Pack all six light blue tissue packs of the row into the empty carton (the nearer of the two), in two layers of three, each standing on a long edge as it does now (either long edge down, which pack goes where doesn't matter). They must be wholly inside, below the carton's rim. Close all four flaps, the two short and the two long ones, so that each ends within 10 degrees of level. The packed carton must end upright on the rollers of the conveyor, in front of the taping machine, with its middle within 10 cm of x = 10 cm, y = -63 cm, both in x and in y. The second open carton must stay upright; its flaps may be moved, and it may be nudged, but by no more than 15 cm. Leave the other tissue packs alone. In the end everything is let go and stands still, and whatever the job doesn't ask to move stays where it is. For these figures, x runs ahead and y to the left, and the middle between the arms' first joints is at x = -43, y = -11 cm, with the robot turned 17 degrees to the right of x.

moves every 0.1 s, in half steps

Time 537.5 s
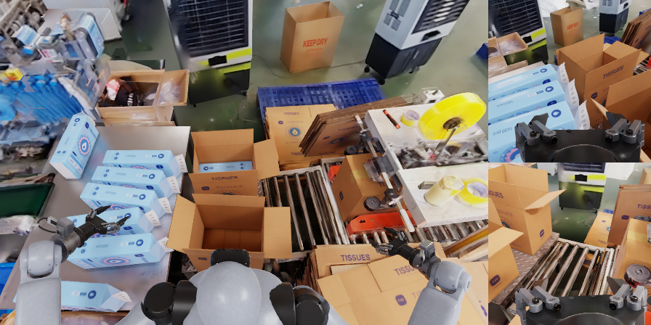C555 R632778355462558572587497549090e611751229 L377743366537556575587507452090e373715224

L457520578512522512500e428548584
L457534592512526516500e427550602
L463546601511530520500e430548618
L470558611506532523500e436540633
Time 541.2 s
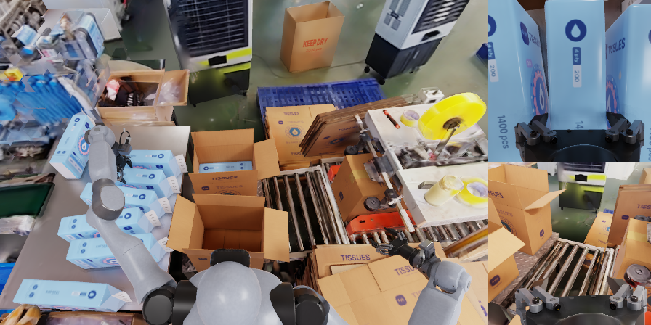C555 R632778355462558572587497549090e611751229 L354788431500600501490501401090e384704345

L498522498498500500460
L498510498498498500460
L500502500500498500460
L502502500500500500460
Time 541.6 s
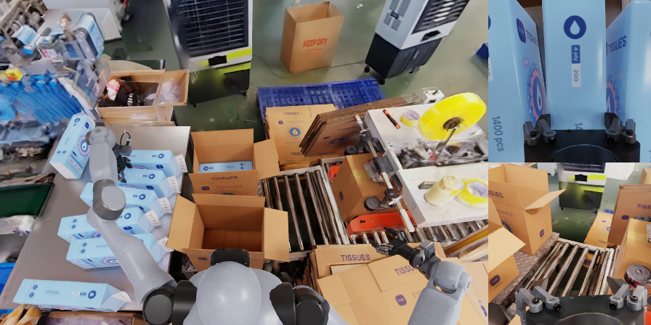C555 R632778355462558572587497549090e611751229 L353790430500600500490500400074e384705346

L502502500500500500460
L502502500500500500460
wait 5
L502490500
L502480500
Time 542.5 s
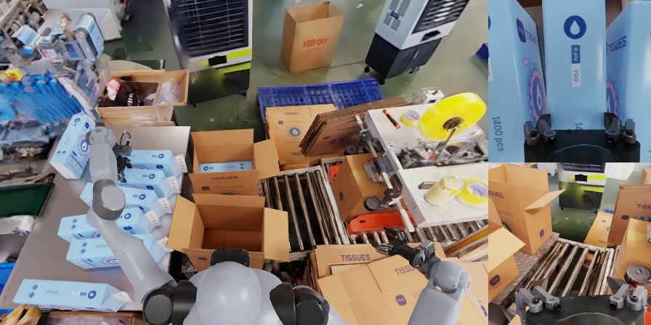C555 R632778355462558572587497549090e611751229 L353789430500600499490499400073e384704345

L516454499
L530432503504500503490
L550402506505500507490
L561388500503500507490
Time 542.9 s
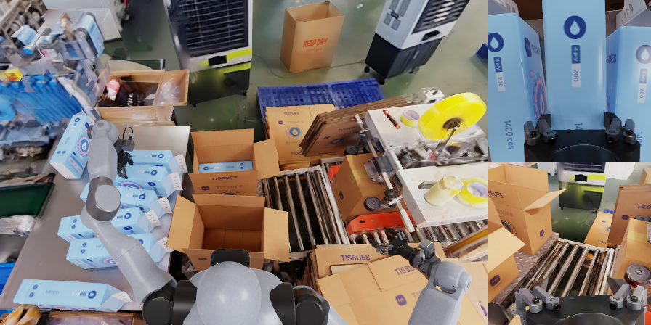C555 R632778355462558572587497549090e611751229 L360777429497600499491499400073e385695342

L569378499503502507490
L573378500505502507490e538410476
L581388491505502507490e542408468
L584396483505500509490
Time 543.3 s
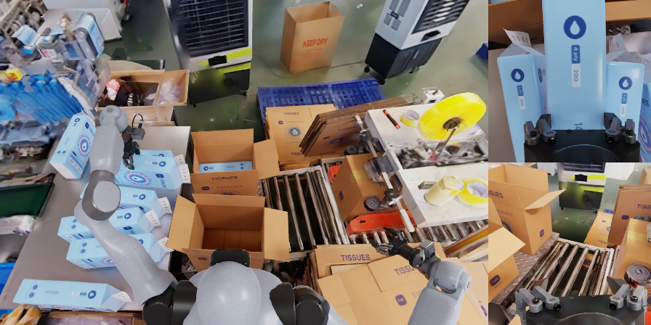C555 R632778355462558572587497549090e611751229 L376756427493600501491500400073e391679336

L598418471503500505490
L611432465504502503490
L616452458e541426448
L620464457506502499490e545428449
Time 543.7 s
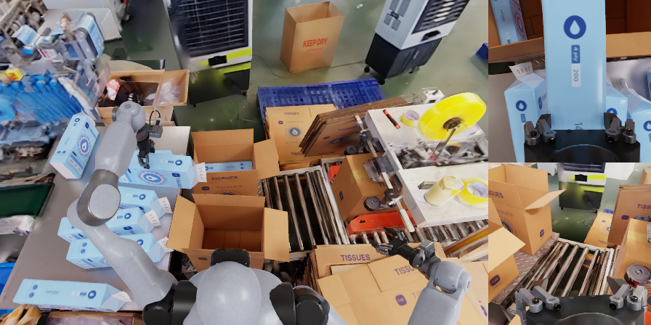C555 R632778355462558572587497549090e611751229 L396746421493600502491502400073e396667329

L616478450
L614490446504500499490
L620498447503500496490
L622496447505502497490e537458459
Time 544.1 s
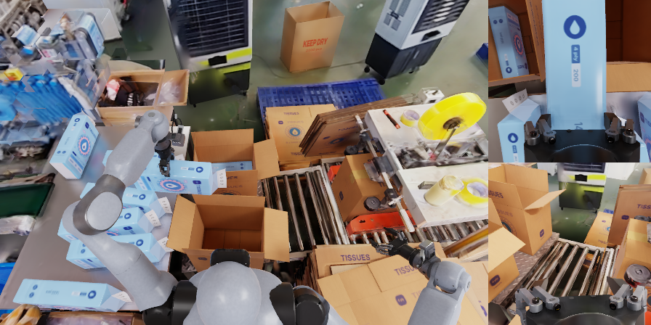C555 R632778355462558572587497549090e611751229 L422745409495600504493504400073e403657320

L620496449505502497490e543460462
L616494446
L616498450504500499490
L621496451507502497490
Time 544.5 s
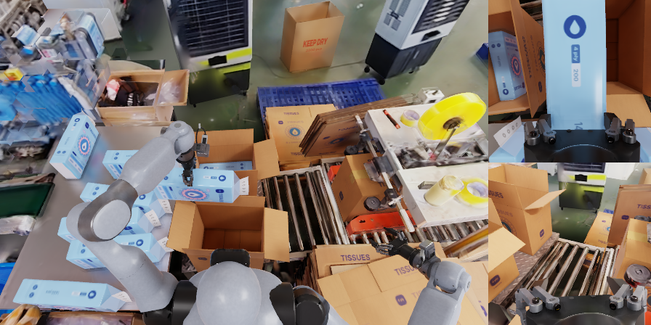C555 R632778355462558572587497549090e611751229 L446746399497600506494506400073e411651314

L620496449507502497490
L620496449505502497490
L609496455505502497490
L597496461505502497490e550480482
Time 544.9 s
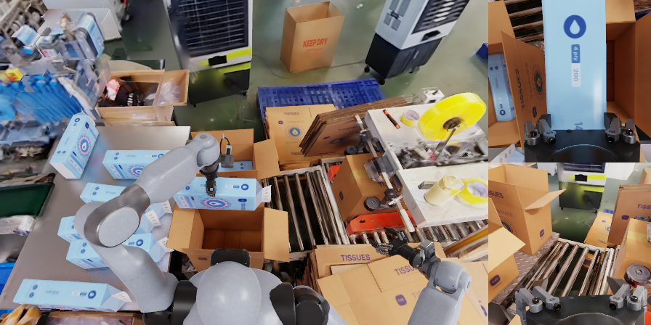C555 R632778355462558572587497549090e611751229 L469747389500600508495508400073e417648312

L567494474e546482481
L541494486
L514492500
L508492501
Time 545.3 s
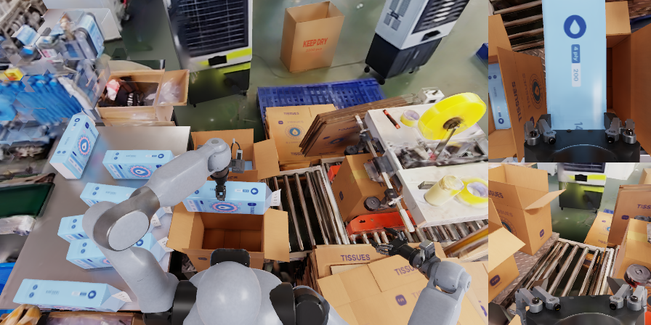C555 R632778355462558572587497549090e611751229 L476748385500600508494508401073e423646310

L501492504
L503490505
L503490505
L501492504
L502496502
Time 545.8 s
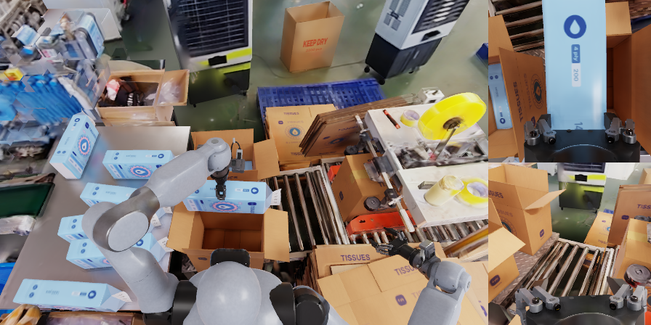C555 R632778355462558572587497549090e611751229 L477747386501600509494509401073e423646310

hold
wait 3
L500512502502500500490
L499526504504500499490
L500562500506500499490
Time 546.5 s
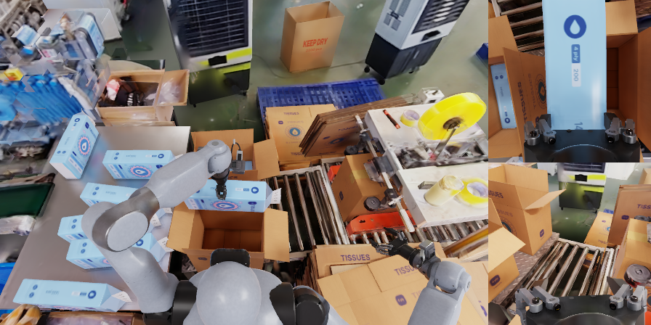C555 R632778355462558572587497549090e611751229 L477750388501599514494514401073e423646311

L500592498506500501490e505506519
L497620491504500501490e515512535
L493634491504500501490
L492624487
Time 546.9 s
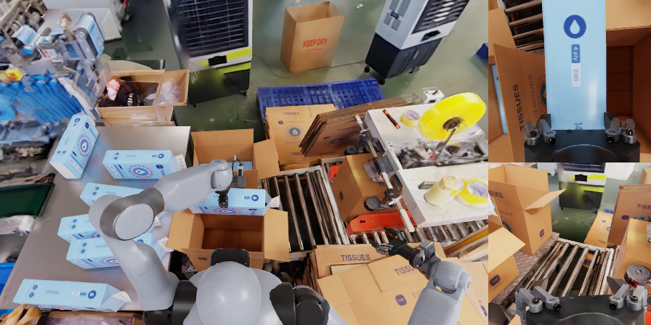C555 R632778355462558572587497549090e611751229 L477771389502598520495520402073e424649318

L495608483498500502490
L497588491
L495580493e521522544
L497590493e522530552
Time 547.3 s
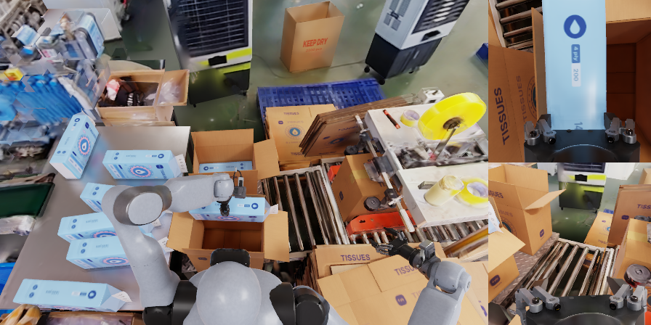C555 R632778355462558572587497549090e611751229 L477788389501598521495521402073e426654328

L495600495
L496620489
L498632489
L496640487
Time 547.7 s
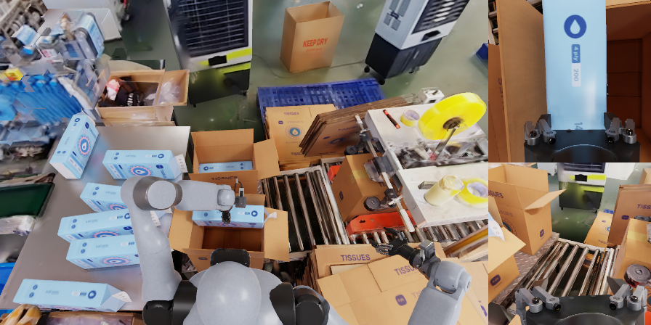C555 R632778355462558572587497549090e611751229 L477811389501598521494521402073e430666342

L496640489e504600588
L497638491e497610583
L500638488
L502636490
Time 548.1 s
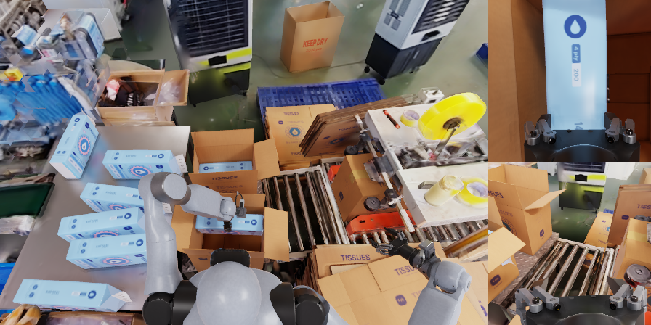C555 R632778355462558572587497549090e611751229 L477838389501598520495520402073e432686357

L497636491
L495626491e493620543
L497614491e484616534
L499586492
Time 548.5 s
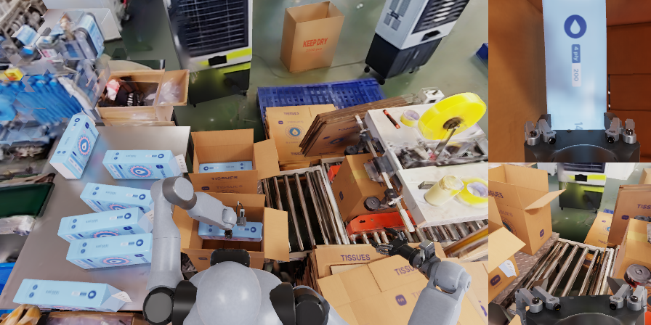C555 R632778355462558572587497549090e611751229 L477859389500598520494520402073e433706365

L503560494
L502540498
L501534496e489540504
L499522494e485528504
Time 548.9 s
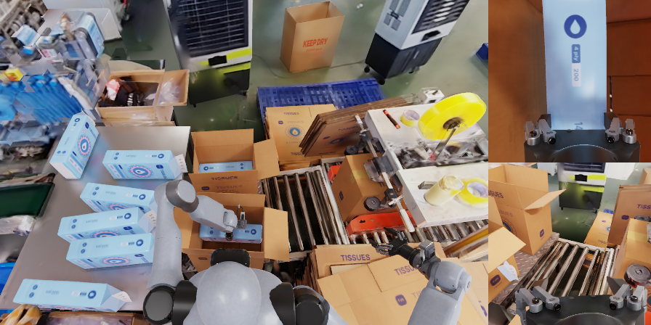C555 R632778355462558572587497549090e611751229 L477868390501598520494520402073e433715367

L499510492
L501502492
L501502492
L501502492
L499502492
L499502494
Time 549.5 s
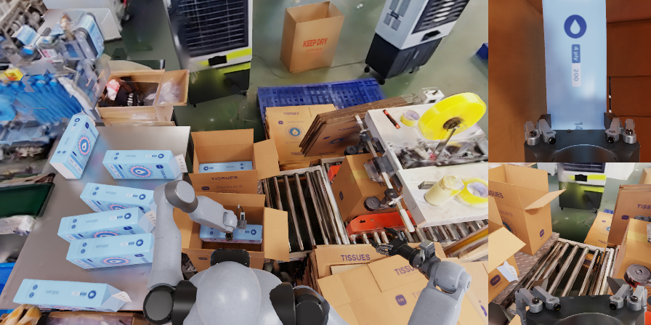C555 R632778355462558572587497549090e611751229 L477869389501598519494519402073e432716367

L499502496
hold
hold
L500500498500502500518
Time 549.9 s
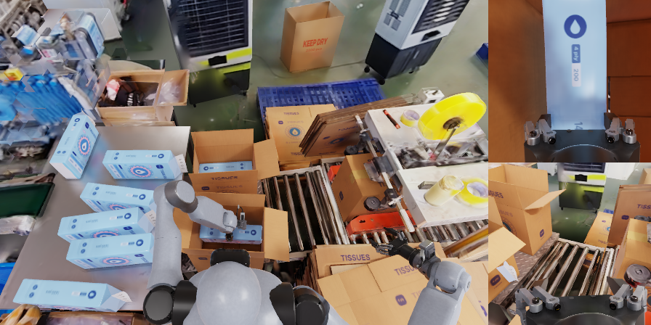C555 R632778355462558572587497549090e611751229 L477869389501598519494519402073e432716367

L500500498500500500518
L501486496500500500516
L499472494498500500505
L498440486
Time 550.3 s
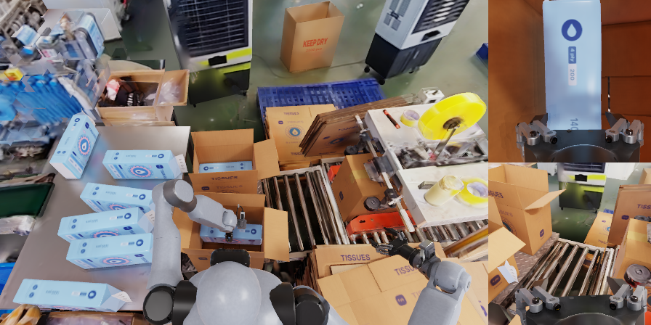C555 R632778355462558572587497549090e611751229 L477866389501598519494519402088e431714367

L497416479
L503392472490500500500
L503378466480500501500
L502368476480502501500
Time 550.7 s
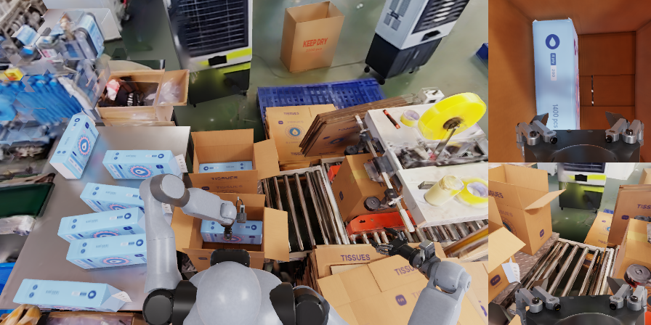C555 R632778355462558572587497549090e611751229 L477843382501600509494509401088e426694360

L495366479482500501500
L477370482488500500500
L463372488494500501500e478392423
L447376489e476394413
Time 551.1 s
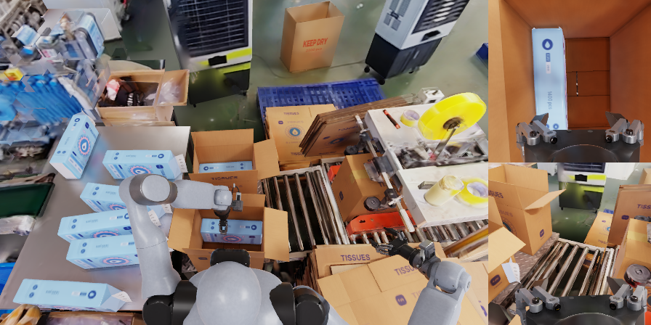C555 R632778355462558572587497549090e611751229 L472816378500600500494500400088e420673347

L436380496
L430384493
L431386491
L422394483e468434387
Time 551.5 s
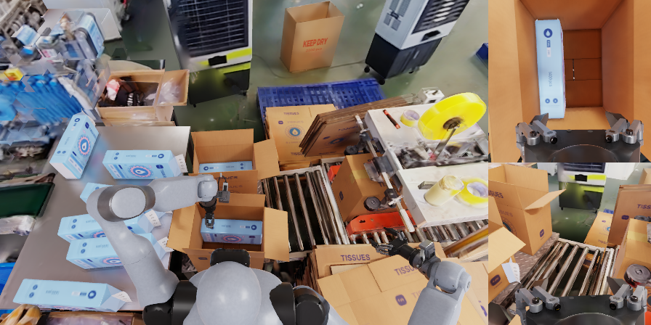C555 R632778355462558572587497549090e611751229 L459793376500600500494500400088e411658327

L411402475e469440379
L395420463
L392434454
L388454441
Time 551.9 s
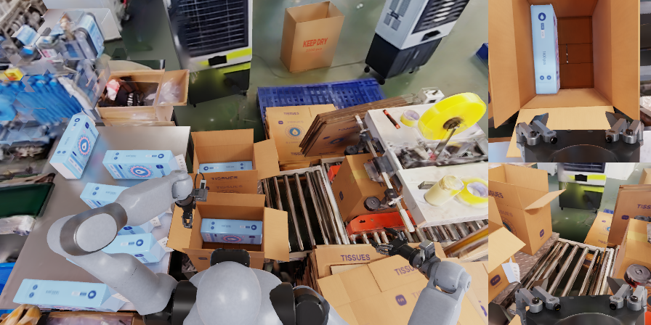C555 R632778355462558572587497549090e611751229 L439777369500600500493500400088e401651303

L387466437
L386482431
L386492429
L386498427
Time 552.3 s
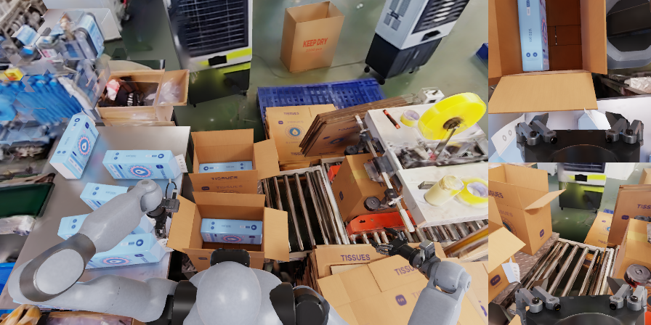C555 R632778355462558572587497549090e611751229 L415773356499600501493500400088e390654280

L389500425e456538385
L386500427e467540389
L390500427
L388500427
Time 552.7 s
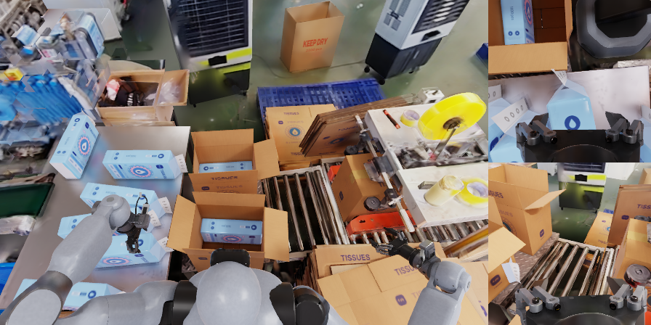C555 R632778355462558572587497549090e611751229 L392773341500600500492500400088e385661259

L386498427
L382498428
L382498428
L382498428
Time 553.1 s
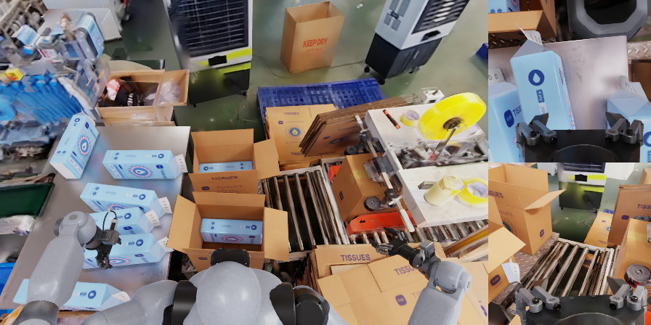C555 R632778355462558572587497549090e611751229 L369773327500600500492500400088e388665245

L382496428e517504468
L382496428e512506476
L380496426
L380498426
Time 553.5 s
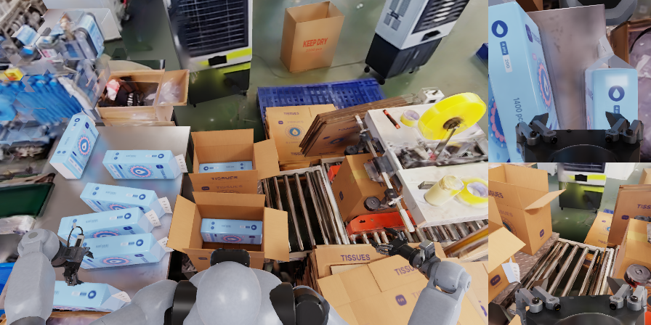C555 R632778355462558572587497549090e611751229 L346772313500600500492500400088e389667239

L382500426
L393500434
L402498442
L430498456e475532490
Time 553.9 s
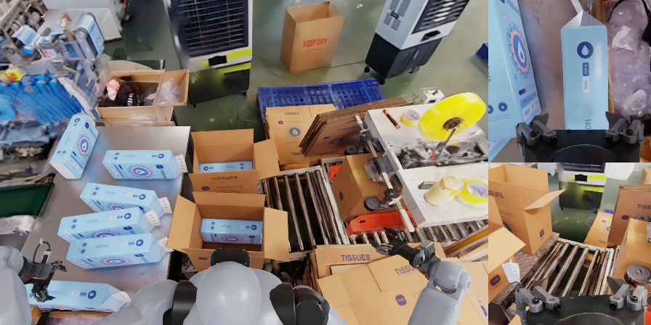C555 R632778355462558572587497549090e611751229 L326772301500600500493500400088e386672236

L454500470e482528489
L480500489
L493500493
L499502496
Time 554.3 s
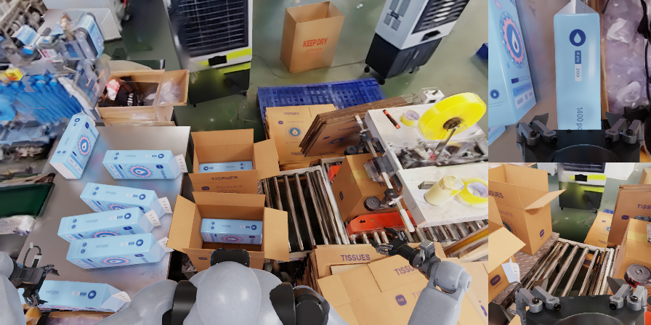C555 R632778355462558572587497549090e611751229 L322772299500600500494500400088e384675235

L501502496
L501502496
L501502496
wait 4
L500510498
L500520498
L502540498
L504554499
